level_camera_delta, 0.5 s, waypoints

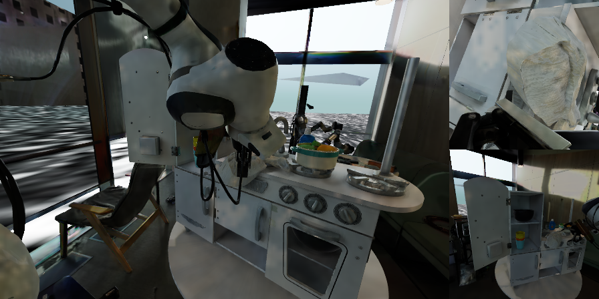R 62 157 524, 9 66 75, 10 -75 65, 89. Camera 660, 1 24 97, 100 -3 0

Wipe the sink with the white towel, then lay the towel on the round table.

R516539542498499498496
